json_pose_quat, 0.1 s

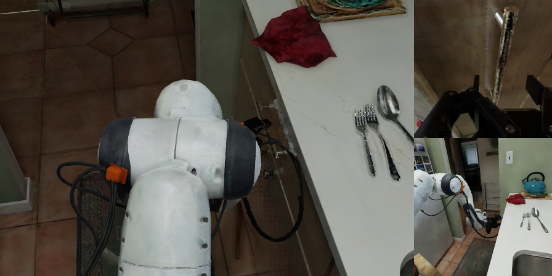R 751 -101 -148, 74 -64 -22, -8 25 -97, 66. Camera -114 -78 858, 63 9 -77, 14 -99 0
{"arm": {"position": [0.751, -0.101, -0.148], "rotation": [0.297, -0.275, 0.732, -0.548], "gripper": 0.066}}

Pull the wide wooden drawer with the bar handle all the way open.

{"arm": {"position": [0.753, -0.112, -0.148], "rotation": [0.292, -0.272, 0.736, -0.548], "gripper": 0.025}}
